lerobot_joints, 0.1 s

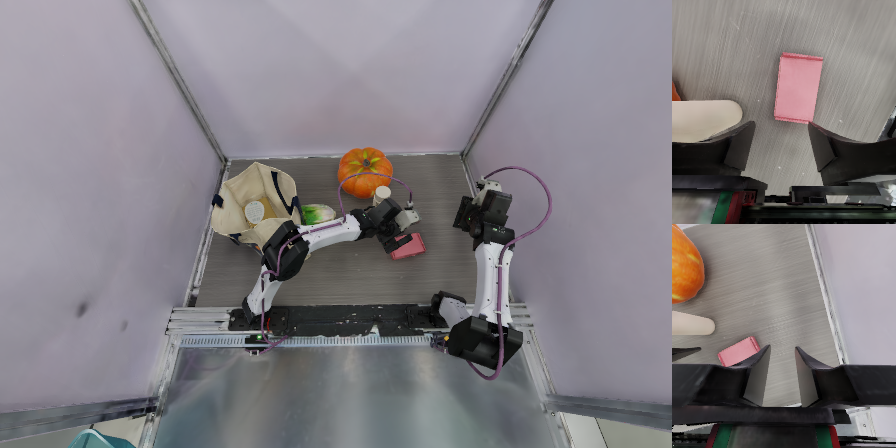R joints -20 56 54 -39 -4 -2, 268 -390 200, 74 -19 -65, -26 -97 -1, 39. L joints -59 122 97 -23 6 10, 270 -170 85, 25 -63 -74, -94 -33 -3, 86. Camera -170 16 951, 50 2 -87, -1 -100 -3
{"right_j1.pos": -19.7, "right_j2.pos": 55.5, "right_j3.pos": 54.0, "right_j4.pos": -39.0, "right_j5.pos": -3.9, "right_j6.pos": -2.3, "right_grip.pos": 45, "left_j1.pos": -58.8, "left_j2.pos": 122.4, "left_j3.pos": 97.2, "left_j4.pos": -22.6, "left_j5.pos": 5.9, "left_j6.pos": 10.1, "left_grip.pos": 99}

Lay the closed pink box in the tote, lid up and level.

{"right_j1.pos": -19.7, "right_j2.pos": 55.5, "right_j3.pos": 54.0, "right_j4.pos": -39.0, "right_j5.pos": -3.9, "right_j6.pos": -2.3, "right_grip.pos": 46, "left_j1.pos": -60.6, "left_j2.pos": 134.6, "left_j3.pos": 122.7, "left_j4.pos": -44.1, "left_j5.pos": 8.4, "left_j6.pos": 13.2, "left_grip.pos": 100}
